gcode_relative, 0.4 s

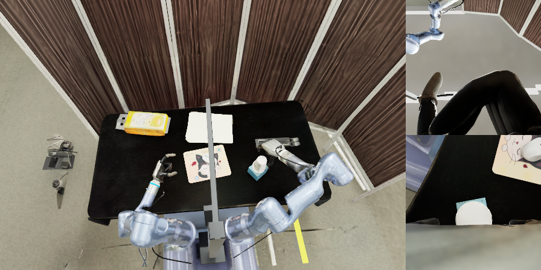R 362 -318 197, -19 40 -90, 92 40 -2, 84, tips -22 77 134, -33 146 142, -31 78 86, -48 80 77, -59 83 58. L 366 162 178, 5 -80 59, 100 6 -1, 92, tips 12 76 133, 25 158 140, 27 83 82, 38 88 64, 54 84 56. Camera -151 17 1374, 50 -1 -87, -7 -100 -2

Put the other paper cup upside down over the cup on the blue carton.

T1 G91 G1 X17.8 Y-49.3 Z8.9 A0.1 B0.0 C0.0 S89.9
T2 G91 G1 X0.0 Y0.0 Z0.0 A0.0 B0.0 C0.0 S97.8
